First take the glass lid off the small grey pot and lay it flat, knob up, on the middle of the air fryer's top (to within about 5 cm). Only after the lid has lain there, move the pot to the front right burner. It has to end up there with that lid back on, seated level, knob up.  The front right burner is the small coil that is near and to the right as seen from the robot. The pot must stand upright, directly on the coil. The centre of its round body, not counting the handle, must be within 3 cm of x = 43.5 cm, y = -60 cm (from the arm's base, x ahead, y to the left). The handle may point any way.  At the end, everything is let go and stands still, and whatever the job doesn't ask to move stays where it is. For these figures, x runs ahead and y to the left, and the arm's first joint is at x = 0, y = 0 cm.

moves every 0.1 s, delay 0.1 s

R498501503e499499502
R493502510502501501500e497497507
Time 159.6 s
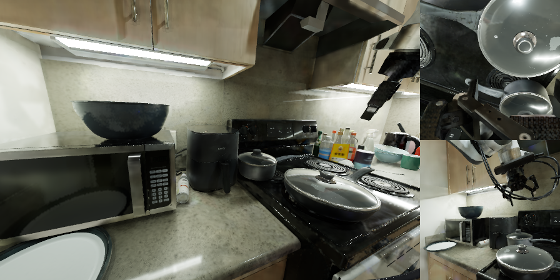C512 R621503356499593536420521443088e640440214

R484505522505501502500e493495515
R473509535507502503500e488492525
R462515545509503505500e483489536
R453520554510504506500e478488545
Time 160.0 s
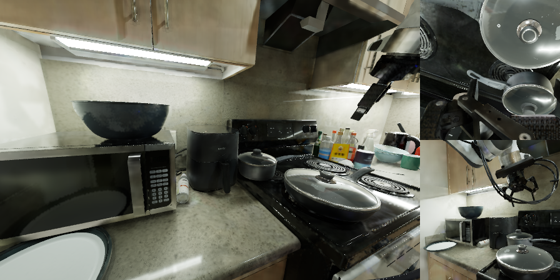C512 R618503362498591542420523445088e638439217

R447525559511505508500e474489554
R442530562512505510500e472491560
R440533562512506512500e470494564
R439536560513506514500e469498567
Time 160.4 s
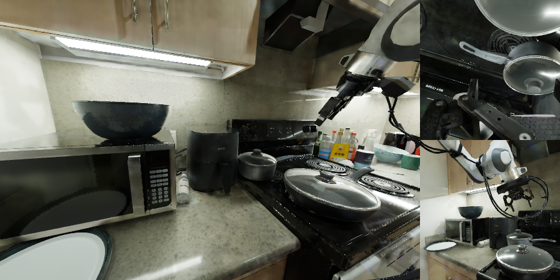C512 R602510378492584554416524451088e632436230

R440538555512506515500e469502568
R442539550512506516500e469507567
R446538544511506516500e470511565
R451536538510506517500e472514562
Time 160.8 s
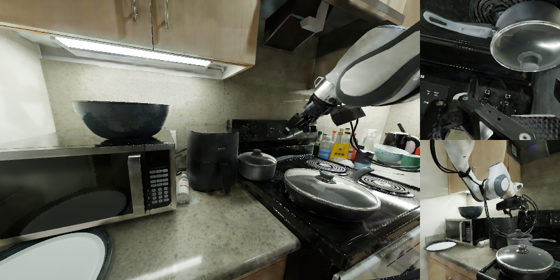C512 R583521392483574565411517458088e623437248

R457533532509506516500e475516557
R464529527508505515500e478517550
R470524522507505513500e482517543
R476518517505504511500e486515534
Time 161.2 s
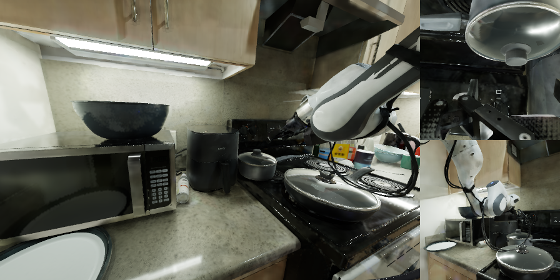C512 R571532398476564573407507463088e616440263

R484511514504503508500e490511524
R490503512502502505500e494507515
R494498510501502503500
R496496508
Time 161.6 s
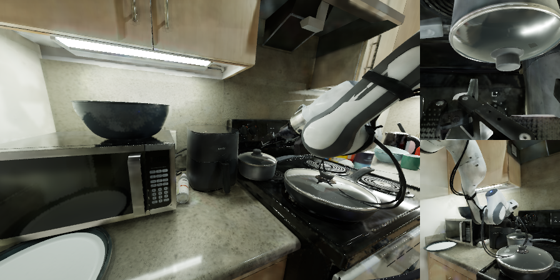C512 R566537401473560575406501465088e613443270

R496495506
R497497505
R497498505
R497498504
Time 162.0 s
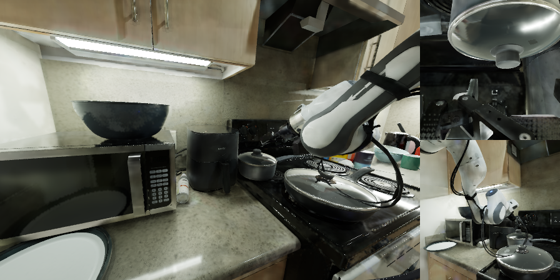C512 R566536401473560576406501466088e613444270

R499500504
R500501502
R501501501
hold
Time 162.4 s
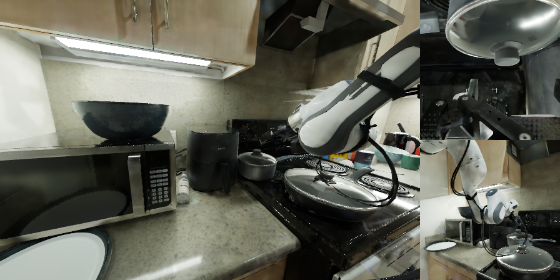C512 R565536402473559576406500466088e613444270

hold
hold
hold
R498503503500500500482
R497507508500500500482
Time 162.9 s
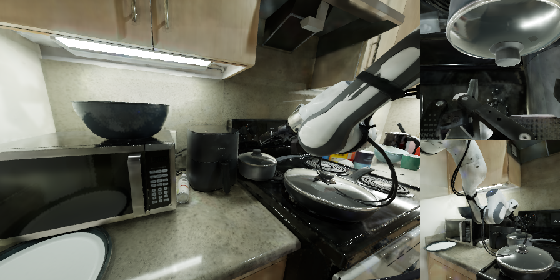C512 R565536403473559576406500466086e612444271

R494513515500500500485
R493518521500500500495
R491521526
R490521528
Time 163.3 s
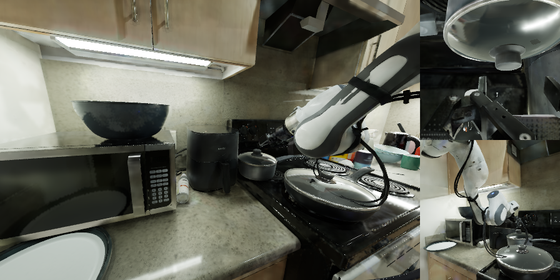C512 R564539405473560575406500466069e611446274

R491519527
R492515524
R493512520
R494508517
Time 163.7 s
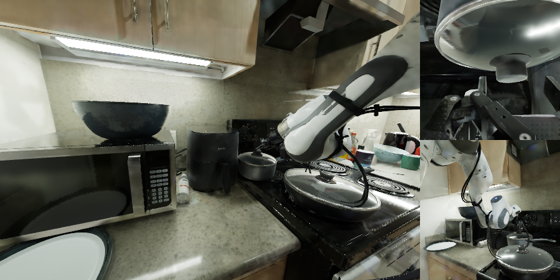C512 R562544411473561575406500466069e609450281

R495506514
R496504511
R497504510
R497504510
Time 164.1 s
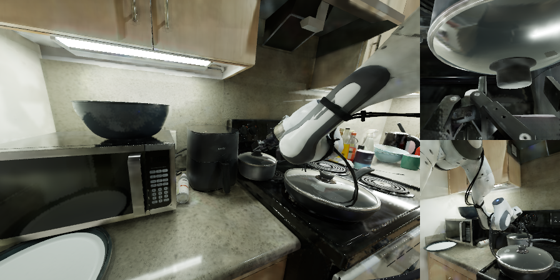C512 R560547415473560575406500466069e607453284

R497505510
R497503508
R498502506
R499500504
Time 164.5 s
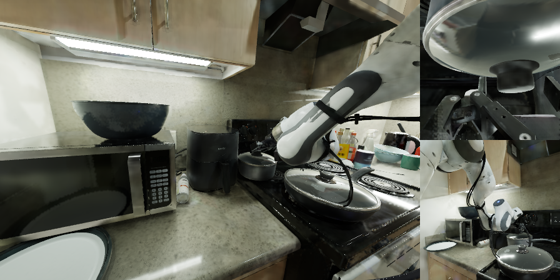C512 R560549417473560575406500466069e607455286

R499499503
R500498502
R500498502
R500499502
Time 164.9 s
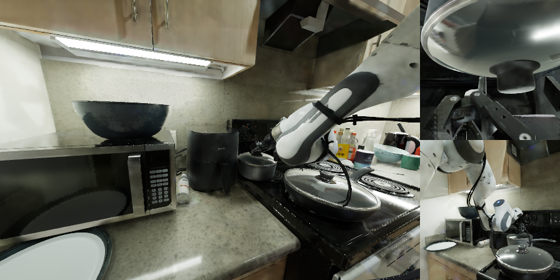C512 R560549418473560575406500466069e606455287

hold
hold
hold
hold
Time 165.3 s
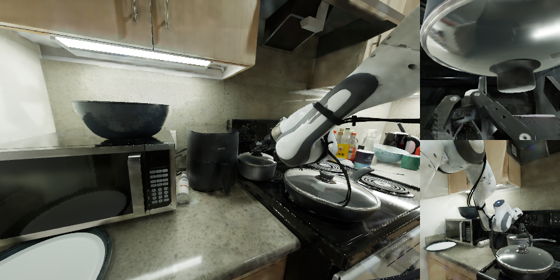C512 R559549418473559576406500466069e606456287

hold
hold
R501500500500499500460
R501500500500499500460
R500500499500499500460
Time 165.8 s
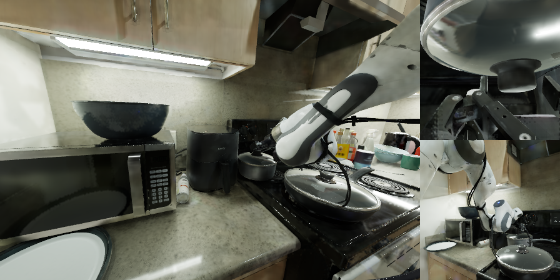C512 R560549418473559576406500467061e606456287

R499500499500499500460
R498500499500499500460
R498501498500499500460
R498501498500500500460
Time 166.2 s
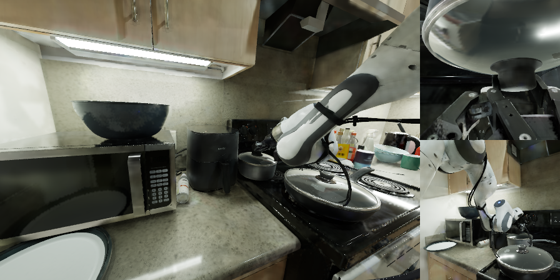C512 R560548418473559576406500466041e607456287

R498501498499500500460
R498501498
R498501498
R498501498
R498501498
R499493498
R500485498
R506470496
R512455495
R519434495
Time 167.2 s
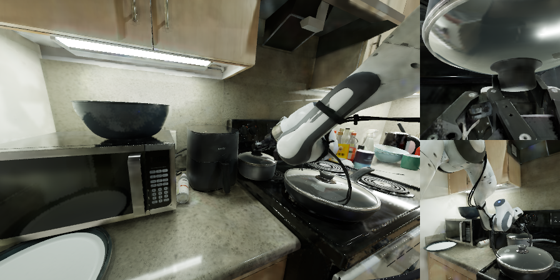C512 R560547418472560575406500466041e608454286

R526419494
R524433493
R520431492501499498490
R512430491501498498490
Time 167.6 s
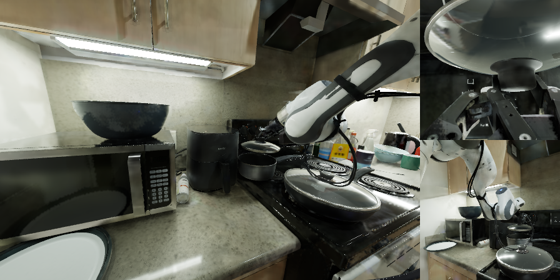C512 R563530419472560575406498466041e615448279

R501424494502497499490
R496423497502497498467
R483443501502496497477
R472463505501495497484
